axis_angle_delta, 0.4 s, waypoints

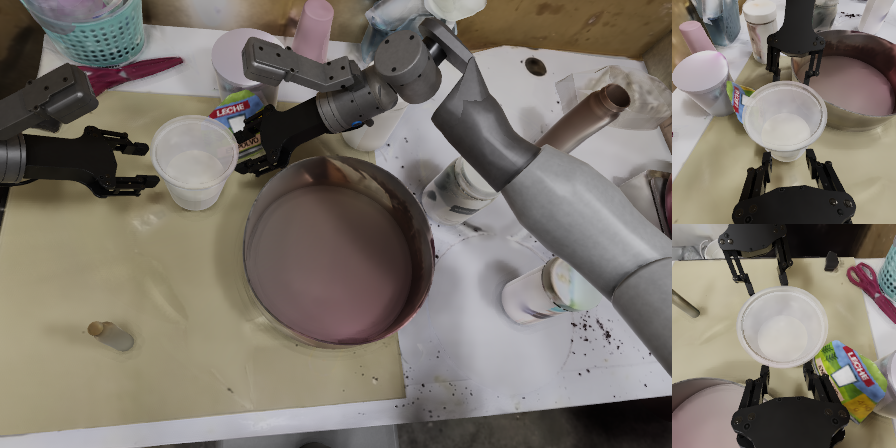R 493 179 143, -5 74 -67, 100 5 -1, 43. L 467 307 148, 25 -79 -56, -95 -31 1, 43. Camera 161 197 695, 36 -23 -90, -10 -97 21

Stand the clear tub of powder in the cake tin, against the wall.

right position: -3.8 -3.5 7.9; rotation: 0.39 -0.16 -0.90 3.3; gripper: 4.0
left position: -2.5 -4.7 7.6; rotation: -0.13 -0.20 -0.97 4.9; gripper: 4.0
